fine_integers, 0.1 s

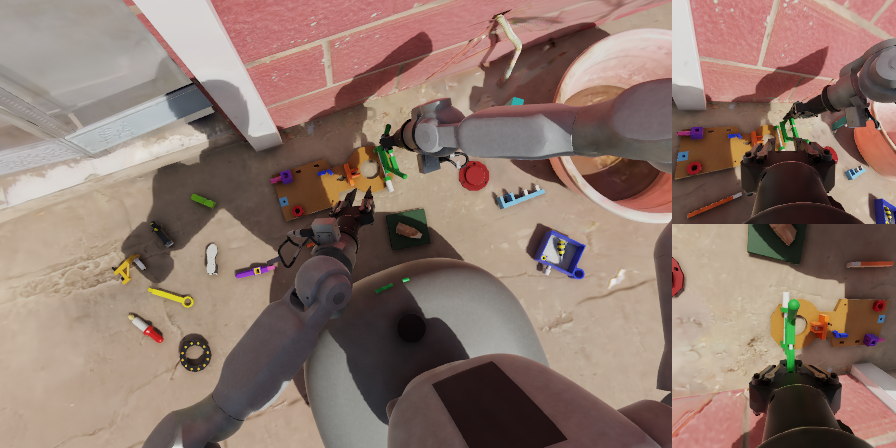R 531 -101 99, 25 20 -95, -2 98 20, 12. L 413 5 235, 53 -46 -72, -24 -89 39, 32. Camera 312 99 1142, 5 -2 -100, -32 -95 0
53057,-10121,9860,114,28777,2912,1201,41261,457,23469,25438,-1540,8240,3185

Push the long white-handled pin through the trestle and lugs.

53060,-10131,9857,114,28776,2917,0,41290,-645,19938,25415,-1011,7159,3118
